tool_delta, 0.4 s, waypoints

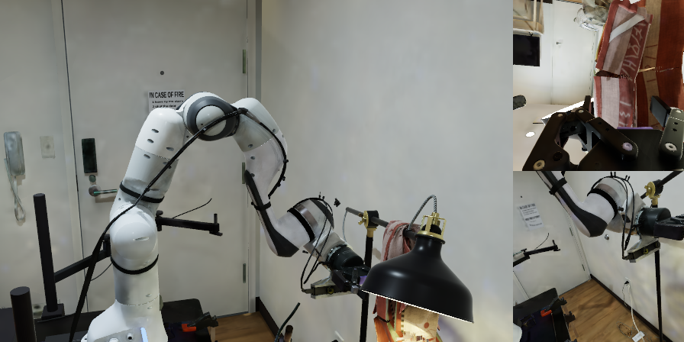R 288 584 1052, 42 10 -90, 90 9 43, 82. Camera 850, 0 26 96, 100 0 0

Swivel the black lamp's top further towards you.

R465468393503528501499
